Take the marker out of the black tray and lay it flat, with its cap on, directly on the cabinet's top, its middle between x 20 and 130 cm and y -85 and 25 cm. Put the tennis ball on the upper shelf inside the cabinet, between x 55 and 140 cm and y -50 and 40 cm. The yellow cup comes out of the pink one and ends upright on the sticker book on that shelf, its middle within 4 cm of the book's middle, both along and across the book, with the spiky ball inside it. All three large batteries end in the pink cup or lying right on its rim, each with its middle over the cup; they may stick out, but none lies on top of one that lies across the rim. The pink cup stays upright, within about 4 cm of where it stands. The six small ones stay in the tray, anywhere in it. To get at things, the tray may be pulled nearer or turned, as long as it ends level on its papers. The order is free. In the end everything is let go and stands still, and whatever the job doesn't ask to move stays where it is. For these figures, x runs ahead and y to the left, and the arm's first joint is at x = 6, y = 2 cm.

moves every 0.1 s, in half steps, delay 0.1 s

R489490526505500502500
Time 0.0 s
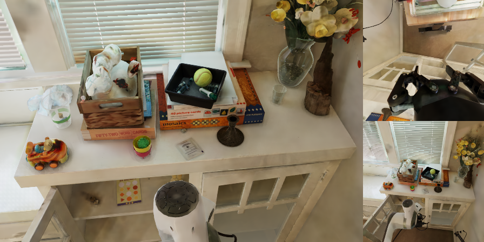C545 R504692319506599508405508471088e515612196

R476482553512502504500
R464472579517502506500
R465474570514502508500
R459472576514504508500
R457470581514504509500
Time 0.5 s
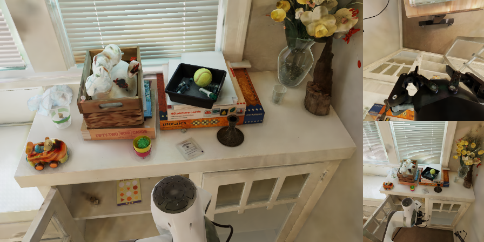C545 R501689327504599516405509471088e514611199

R452466592517506511500
R458472574514504509500
R457472577514504509500
R455472582514504509500
R452466590517506511500
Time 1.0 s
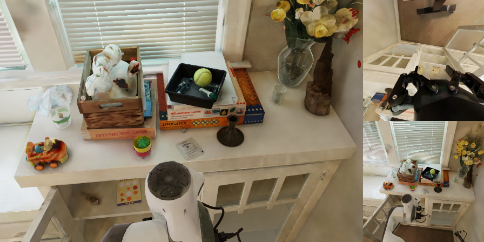C545 R495685341501597526404508473088e514608206

R458472574514504509500
R457472577514504509500
R455470582514504509500
R452466592517506511500
R459472576513504510500
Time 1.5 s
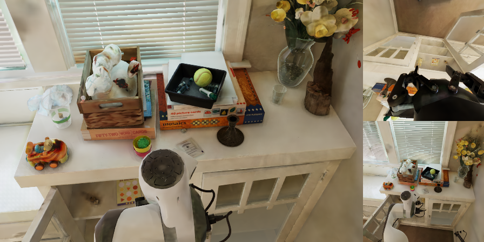C545 R490680354497593536404507474088e512606213

R458474579514504509500
R456472584515504511500
R452468592517504511500
R458474574513504510500
R456472580514504509500
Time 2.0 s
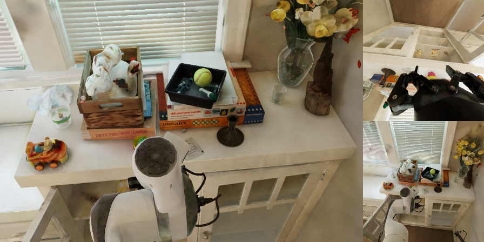C545 R484675367494589545403505476088e510604221

R456470584515504511500
R453468589517504511500
R459474576514504509500
R461476571513504510500
R465478563510504509500
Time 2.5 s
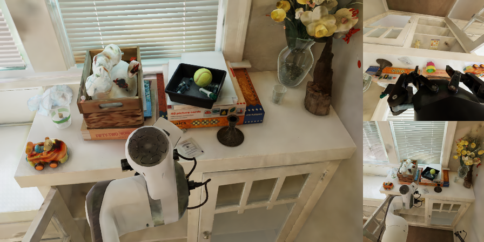C545 R478671380491584554403504478088e508604230

R469478557510504509500
R471480552509502507500
R474484544507502508500
R476486537507502506500
R478488532505502507500
